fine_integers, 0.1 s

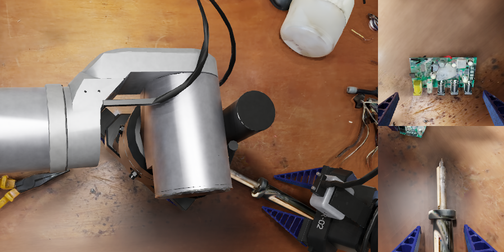R 179 -112 25, 33 63 -70, 88 -47 0, 49. L 225 93 25, 0 1 -100, -70 -71 0, 96. Camera 156 170 689, 18 -23 -96, -6 -97 22
17850,-11167,2508,-22094,-13294,-9252,4930,22515,9271,2522,-29024,11877,9,9600

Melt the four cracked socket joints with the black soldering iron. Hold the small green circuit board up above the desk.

17826,-11240,2067,-22095,-13292,-9245,4767,22459,9164,1998,-29019,11938,-6,9530
